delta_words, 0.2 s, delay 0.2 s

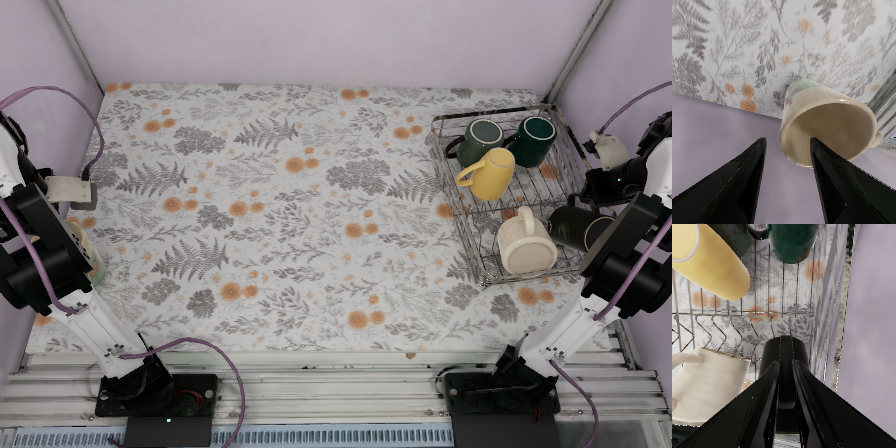R 524 779 534, -8 95 31, 98 1 22, 15. L -475 793 456, -3 100 -2, 30 -1 -95, 49. Camera 939, 4 86 51, 100 -4 0

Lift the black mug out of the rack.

R right 3 up 24 near 8 tipnear 1 cw 1 close 15 L right 1 up 11 away 6 tipaway 2 tipright 1 open 1
